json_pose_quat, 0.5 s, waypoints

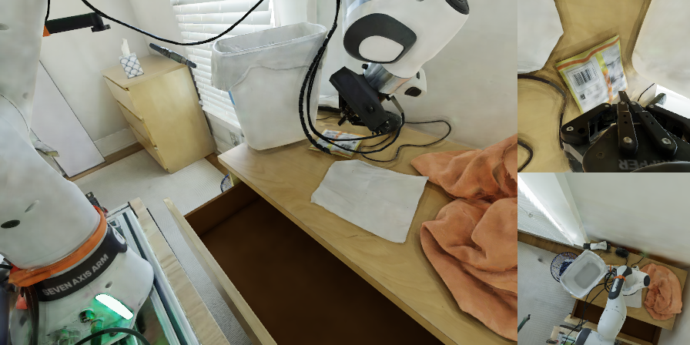R 645 8 75, 5 58 -81, 4 81 58, 0. Camera 120 -385 423, 40 68 -61, 79 -60 -15
{"arm": {"position": [0.645, 0.008, 0.075], "rotation": [0.016, 0.026, 0.952, 0.304], "gripper": 0.000}}

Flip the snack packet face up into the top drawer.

{"arm": {"position": [0.657, 0.015, 0.075], "rotation": [0.010, 0.031, 0.951, 0.308], "gripper": 0.001}}
